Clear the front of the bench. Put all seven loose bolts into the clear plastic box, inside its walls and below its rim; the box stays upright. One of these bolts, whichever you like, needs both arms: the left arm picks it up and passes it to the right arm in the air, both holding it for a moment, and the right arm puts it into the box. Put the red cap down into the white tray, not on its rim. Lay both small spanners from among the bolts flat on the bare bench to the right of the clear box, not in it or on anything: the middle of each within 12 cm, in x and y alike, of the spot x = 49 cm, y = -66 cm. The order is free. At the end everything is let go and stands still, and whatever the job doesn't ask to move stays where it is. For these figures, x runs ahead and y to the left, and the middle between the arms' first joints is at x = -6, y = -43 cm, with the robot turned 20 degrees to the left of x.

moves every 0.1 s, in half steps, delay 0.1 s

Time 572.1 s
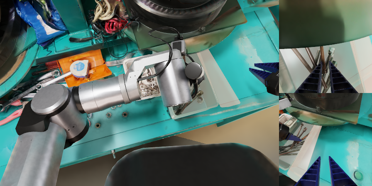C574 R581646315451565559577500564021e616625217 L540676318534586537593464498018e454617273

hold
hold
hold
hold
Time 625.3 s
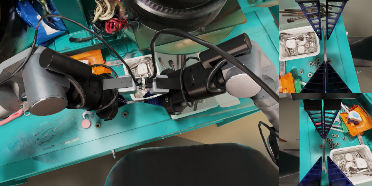C574 R501654291426567492489500599005e596630259 L488656290554584506512500401005e397606253

hold
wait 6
L500500498500500500521
L500500498500500500521
L500500500500500500515
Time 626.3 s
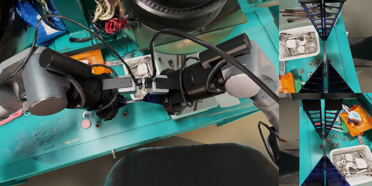C574 R500654292426567492489499599005e596630259 L488656290554584506511500401016e397606253

hold
hold
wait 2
L486484500
L472466498
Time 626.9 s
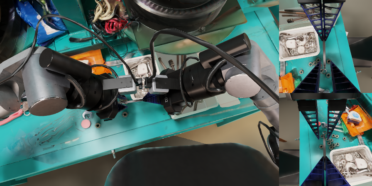C574 R500654292426567492489499599005e596630259 L487655290554584506511499401025e396604252

R522486503 L449472493499486506523
R544472506500502500496 L429488486496474512523
R585478524502528502496 L411516475492464517512
R613492532503550505496 L401532474491458519500
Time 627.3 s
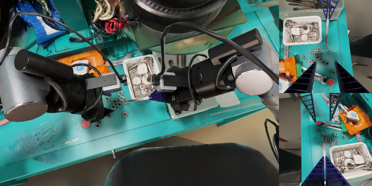C574 R507651293426567494492500600005e600628255 L475652288548587511525498403046e391598246

R629502532503558505496 L403546470491456521500
R633502533503560505496 L408550467489456521500
R636504535503560505496 L436556465489456519500
R636502535504558503496 L462560468489456521500
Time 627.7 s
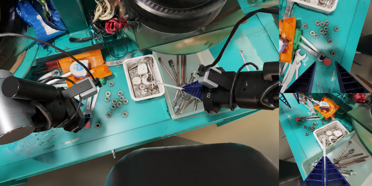C574 R536651301428563530538498593005e613628229 L454662283527595519561499420047e385593235

R636504537504556503496 L486566470492474513500e509552509
R634506539503556505496 L497568481497490506500e507554497
R632512541503558505496 L498560484
R627514542503560505496 L499546490
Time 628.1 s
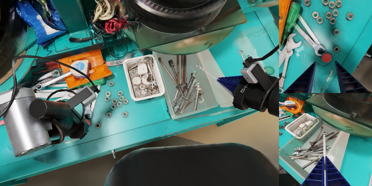C574 R563652310445560559572497570005e613629211 L452675279518597519570501429047e386600235

R617518545503560507496 L500524498
R611522546503560505496 L501508496
R593550545503550505496
R576572545503540505496
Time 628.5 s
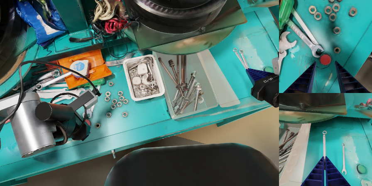C574 R584657318470557576592498538005e607634205 L452678279518597518570500429047e386603235

R538598534499522504496
R507608523
R496588512
R497560506
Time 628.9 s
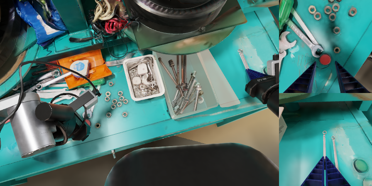C574 R591675325479556580597499525005e599641205 L452678278518597518570500429047e386603235

R499538504
R500534500
R500516500500500500518
R500506500500500500518
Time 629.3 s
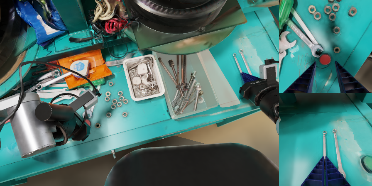C574 R591684325479556580597500525007e597643205 L452678278518597518570500429047e386603235

R500498502502500500513
hold
hold
hold
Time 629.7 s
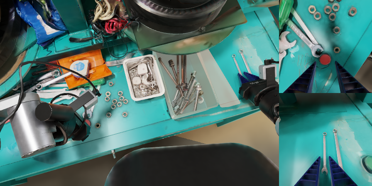C574 R591684325479556580597500525022e597643205 L452678278518597518570500429047e386603235

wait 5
R500476498 L500504502500490500500
R500452498 L500506502500480500500
R507420493500500498540 L500514498498478500500
R508406485500500498540 L500520498498478500500
R509396481502500498535 L500526498498486500500
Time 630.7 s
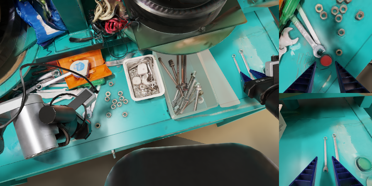C574 R591670323479556580597501525055e601640205 L452680279515597521580500441047e387605235

R509398477502500498515 L500526498
R508418483502500498505 L500520498
R508438487 L500514498
R505468493 L500508498500500500460
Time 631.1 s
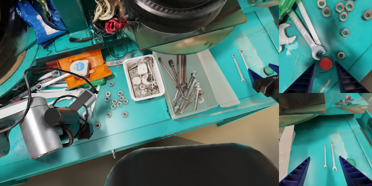C574 R592655320479556580597501525069e605636204 L452684279515597521581500442047e387608235

R504488499 L500504498500500500460
L500502498500500500467
L500502498500500500469
L500502498498500500469
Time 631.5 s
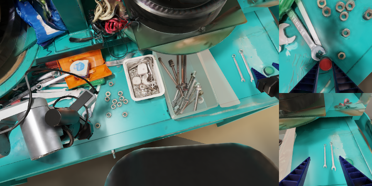C574 R593653319479556580597500525069e606635204 L452684279515597521581501442032e387608234

L500502498498500500469
hold
hold
hold
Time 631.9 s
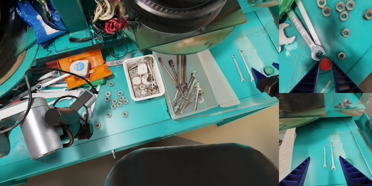C574 R593653319479556580597500525069e607635204 L452684279515597521581500442032e388607235

hold
L502476498
L504450501
L535426527504512501490
L565418543504524501490
L596432564504534499490
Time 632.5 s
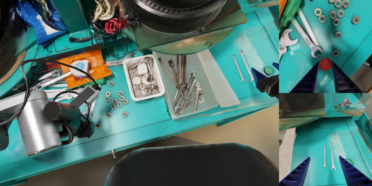C574 R593653319479556580597500525069e607635204 L456674280515597519578500437032e390606241

L609452574502538498490
L617472575500538498490
L614482579502536500490
L614494579500536500490
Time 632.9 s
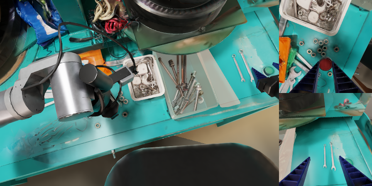C574 R593653319479556580597500525069e607635204 L479666294521597514557499418032e408609262

L612500578500534500490
L588516563500526500490e591484545
L566526550502522502490e571490528
L534540529500512502490
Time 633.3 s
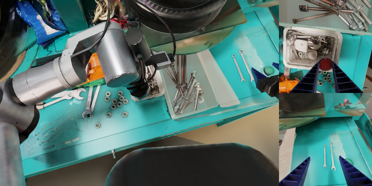C574 R593653319479556580597500525069e607635204 L500668308524597509536500407032e428608273

L518546517
L501548506
L502542500
L500524500500500500514
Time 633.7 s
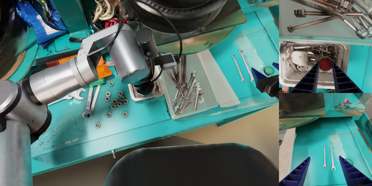C574 R593653319479556580597500525069e607635204 L504678311524597508533500406032e433611274

L500508500500500500512
L500500502502500500510
hold
hold
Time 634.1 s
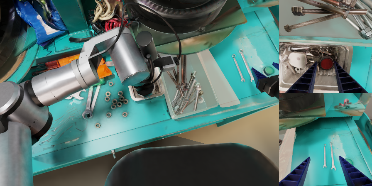C574 R593653319479556580597500525069e607635204 L504679311524597509533500406042e433612274

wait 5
L500476500
L500452500
L485428494500500500528
L467418487502498500528
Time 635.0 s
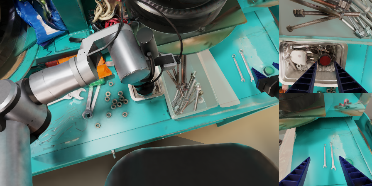C574 R593653319479556580597500525069e607635204 L502671309524597507533499406054e429608273

L434428468502500498516
L410440451
L401454446
L409456447
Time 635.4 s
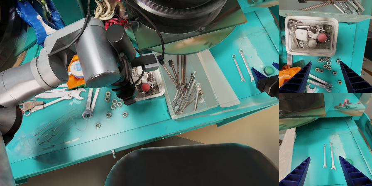C574 R593653319479556580597500525069e607635204 L488660301525597507533499406070e417603270

L433468462e431462460
L457478478e454462471
L481488493
L494494501
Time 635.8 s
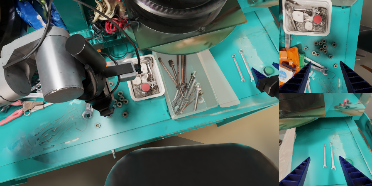C574 R593653319479556580597500525069e607635204 L476655294525597507533499406070e404598263

L499496504
L499496504
L499496504
L499496504
L501496504
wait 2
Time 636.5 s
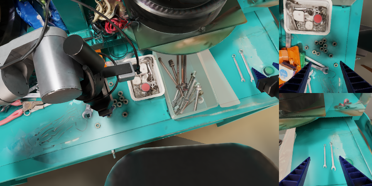C574 R593653319479556580597500525069e607635204 L475654294525597508533499406070e404597262

hold
hold
hold
hold
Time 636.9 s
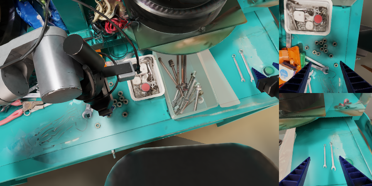C574 R593653319479556580597500525069e607635204 L476654294525597508533499406070e404597262

hold
hold
hold
hold
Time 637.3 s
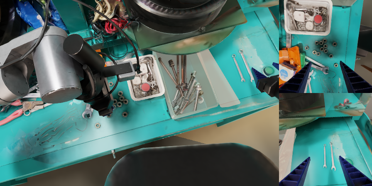C574 R593653319479556580597500525069e607635204 L476654294525597508533499406070e404597262

hold
hold
hold
hold
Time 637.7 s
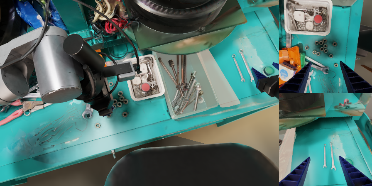C574 R593653319479556580597500525069e607635204 L476654294525597508533499406070e404597262

done
